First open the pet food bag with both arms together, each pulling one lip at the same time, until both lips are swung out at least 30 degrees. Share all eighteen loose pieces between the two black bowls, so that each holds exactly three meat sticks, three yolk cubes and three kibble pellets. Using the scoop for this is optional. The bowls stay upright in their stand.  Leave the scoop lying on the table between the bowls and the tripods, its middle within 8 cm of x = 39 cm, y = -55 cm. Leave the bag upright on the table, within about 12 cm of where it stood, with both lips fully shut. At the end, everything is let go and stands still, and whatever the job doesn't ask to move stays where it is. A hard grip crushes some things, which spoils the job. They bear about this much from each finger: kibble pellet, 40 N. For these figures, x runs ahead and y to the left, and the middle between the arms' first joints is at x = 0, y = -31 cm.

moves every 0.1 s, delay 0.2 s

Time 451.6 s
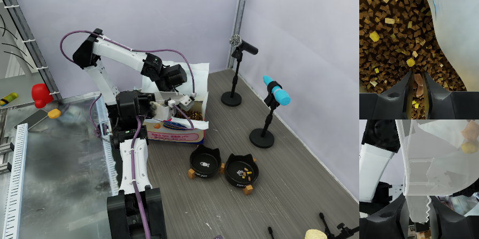C546 R464632406515518597512597480026 L494684426539587470440498420010

L499495502501499501492
L499488501500500501492
L499474501
L499461501
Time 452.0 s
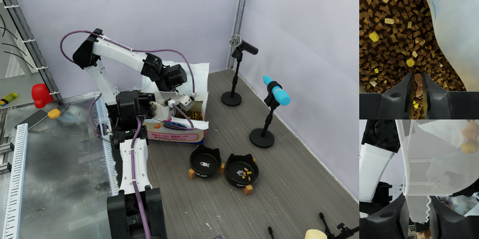C546 R464632406515518597512597480026 L494684426538587470440498420009

L500462501
L501470501
L497484501
L497487501
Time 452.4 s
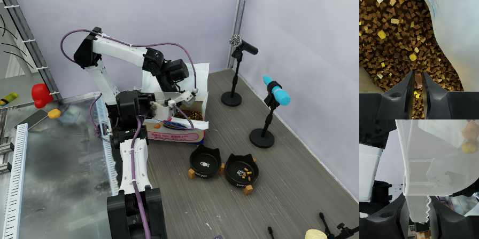C546 R464632406515518597512597480026 L495678426537588470441498420009

L500486500
L502485500500499497492
L503486500500499496492
L503488500499500496492
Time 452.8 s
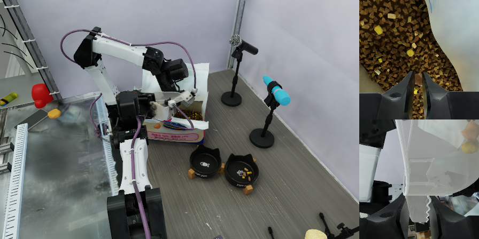C546 R464632406515518597512597480026 L493678427535589471441496420009

L501492499
L500496499
hold
hold
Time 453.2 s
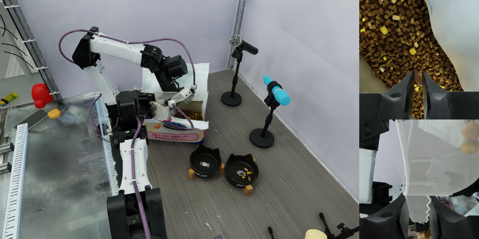C546 R464632406515518597512597480026 L494675427538588471441498419009

hold
L500476499498500498492
L500452499495500495492
L499430498493501492492
L495424498492501492492
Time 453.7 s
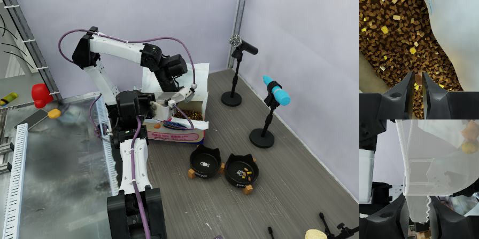C546 R464632406515518597512597480026 L494672427539587470441499419009

L489428498492502495492
L487433498492503497492
L486436492492503497492
L487440486491503497492
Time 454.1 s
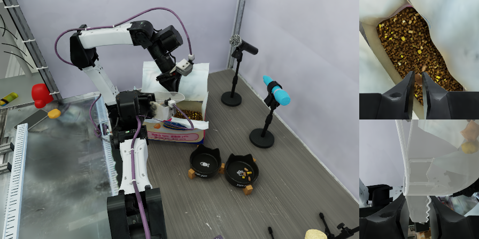C546 R464632406515518597512597480026 L496645427552578465441502419009

L486451467492503499492
L485460453493502501492
L486481444495502504492
L491496451497497505492
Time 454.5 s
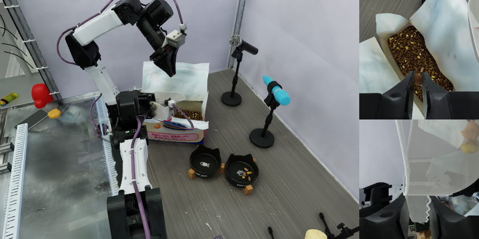C546 R464632406515518597512597480026 L494622422558569458439503421009

L497506459499493505492
L503506471500491504492
L507515476499491501492
L511520481499491499492
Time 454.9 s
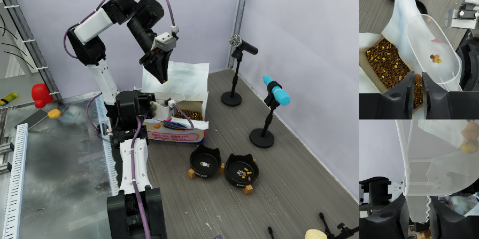C546 R464632406515518597512597480026 L487618405553570451433499426009

L510525482499493498492
L509522483498495497492
L511512487497495495492
L511506491497495495492
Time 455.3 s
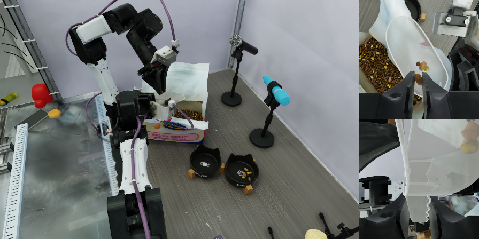C546 R464632406515518597512597480026 L486625399551572454435498424009

L511503494497496495492
L510503495498497496492
L509504496499497498492
L508503496499497498514
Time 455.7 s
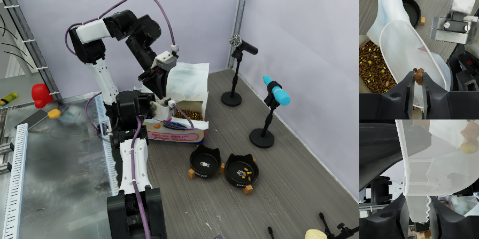C546 R464632406515518597512597480026 L487627397554570454437498423009

L508503496499497498514
L508492496499498498513
L507481496
L506482497
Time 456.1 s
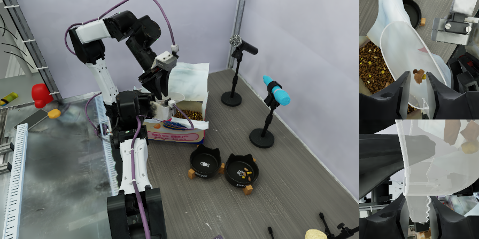C546 R464632406515518597512597480026 L487627397555570454437498422021

L504488498
hold
L500505501502498502500
L501504500502498502500
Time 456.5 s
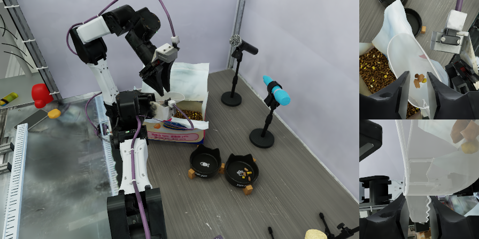C546 R464632406515518597512597480026 L489622396557567452437498422021

L502503500
L502503499
L502501499
hold
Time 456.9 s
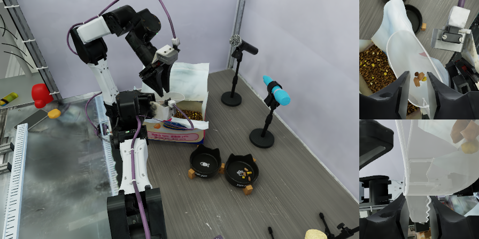C546 R464632406515518597512597480026 L489623396556569454438498421021

hold
hold
hold
hold
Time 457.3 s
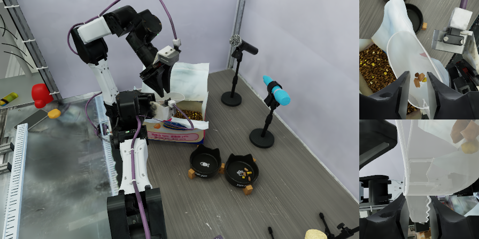C546 R464632406515518597512597480026 L489623396556569455439498421021

hold
L501495514
L502489528500499501500
L502486536
L501492542502500501500
L498503541503503503500
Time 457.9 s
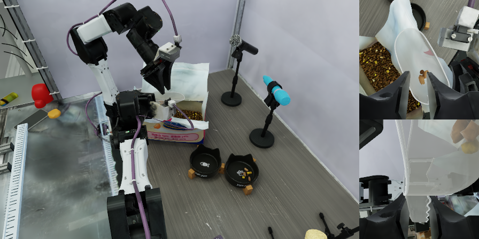C546 R464632406515518597512597480026 L490621401558569457442498419021

L496510542503505504500
L494507531501506503500
L491516525501506502500
L490525520501506502500
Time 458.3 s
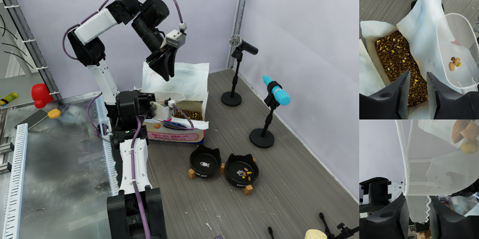C546 R464632406515518597512597480026 L493620416560571462448498415021

L490535524501505503500
L497525519500504500500
L500527511500504499500
L501531504500503499500
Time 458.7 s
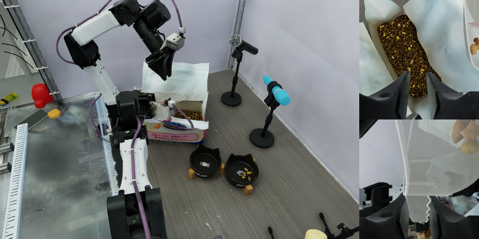C546 R464632406515518597512597480026 L490627425556575464449497414021

L500541504501502500500
L501531503
L504531504501500497500
L505533504501499497500
